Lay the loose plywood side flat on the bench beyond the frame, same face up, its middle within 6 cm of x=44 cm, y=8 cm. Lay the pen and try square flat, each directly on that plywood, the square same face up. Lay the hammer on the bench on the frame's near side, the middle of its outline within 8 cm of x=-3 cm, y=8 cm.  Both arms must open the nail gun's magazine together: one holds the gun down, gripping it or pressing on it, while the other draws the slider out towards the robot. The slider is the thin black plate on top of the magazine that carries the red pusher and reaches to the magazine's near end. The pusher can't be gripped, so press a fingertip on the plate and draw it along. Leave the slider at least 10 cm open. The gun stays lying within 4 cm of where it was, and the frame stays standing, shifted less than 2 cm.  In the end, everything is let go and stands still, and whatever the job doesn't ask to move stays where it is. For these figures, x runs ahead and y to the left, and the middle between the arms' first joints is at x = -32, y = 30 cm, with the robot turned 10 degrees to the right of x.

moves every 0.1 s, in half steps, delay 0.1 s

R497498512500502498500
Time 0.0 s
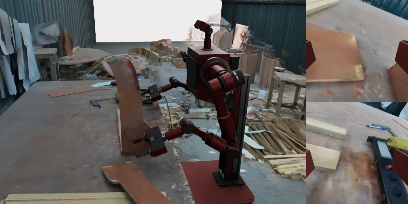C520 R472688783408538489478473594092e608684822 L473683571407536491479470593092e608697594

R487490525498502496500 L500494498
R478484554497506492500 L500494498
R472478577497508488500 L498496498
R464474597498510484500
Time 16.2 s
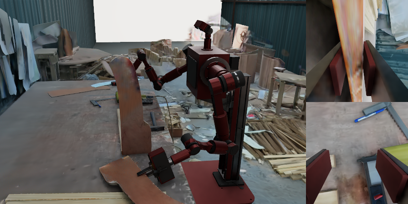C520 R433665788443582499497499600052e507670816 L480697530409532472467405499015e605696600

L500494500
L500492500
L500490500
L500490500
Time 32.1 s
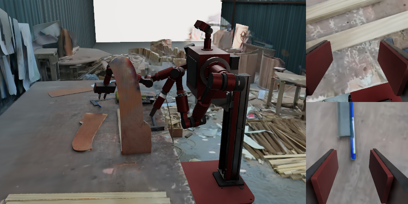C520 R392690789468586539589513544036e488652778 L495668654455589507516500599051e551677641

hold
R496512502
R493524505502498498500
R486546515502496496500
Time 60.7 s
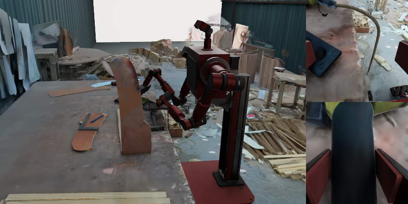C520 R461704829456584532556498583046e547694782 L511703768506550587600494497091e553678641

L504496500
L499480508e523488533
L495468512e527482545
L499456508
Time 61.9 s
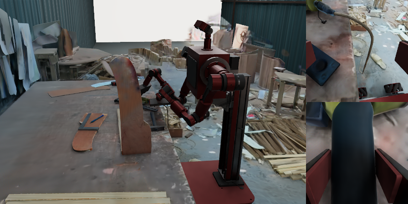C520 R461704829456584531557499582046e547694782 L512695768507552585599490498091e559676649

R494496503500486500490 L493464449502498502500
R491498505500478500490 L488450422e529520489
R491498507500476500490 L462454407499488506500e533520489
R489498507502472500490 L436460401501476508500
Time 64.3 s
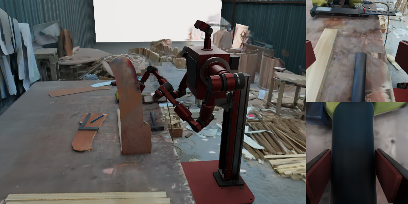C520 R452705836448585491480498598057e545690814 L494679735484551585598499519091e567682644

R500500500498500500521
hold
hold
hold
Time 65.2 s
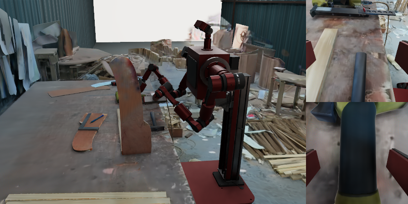C520 R457699836449585490479500598079e544689817 L494679735484551585598499519091e567682644

R545424511500500500505
R539432510
R533444508
R521462506
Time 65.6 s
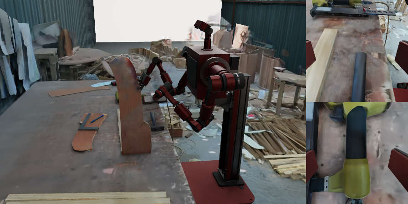C520 R466685838449586490479500598083e542686823 L494679735484551585598499519091e567682644

R514478503
R506490501
hold
Re507500507
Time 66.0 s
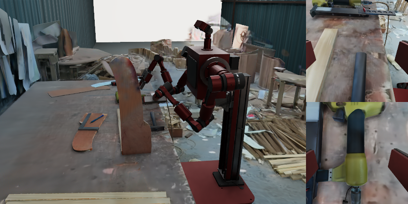C520 R467682838449585490479499598083e541684825 L494679735484551585598499519091e567682644

Re507500507
hold
hold
hold
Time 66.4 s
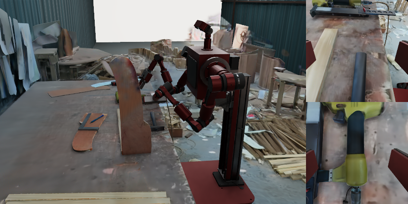C520 R467681838449585490480500598083e541684825 L494679735484551585598499519091e567682644

hold
hold
hold
hold
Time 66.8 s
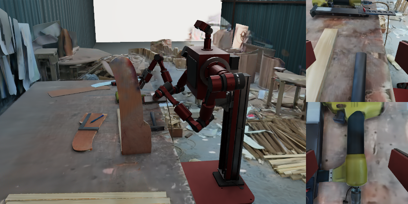C520 R467681838449585490480500598083e541684826 L494679735484551585598499519091e567682644

hold
hold
hold
hold
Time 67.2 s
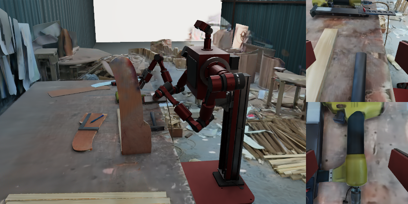C520 R467681838449585490480500598083e541684826 L494679735484551585598499519091e567682644

hold
hold
hold
hold
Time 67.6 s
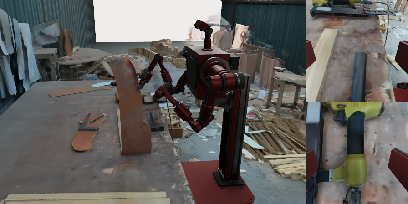C520 R467681838449585490480500598083e541684826 L494679735484551585598499519091e567682644

done
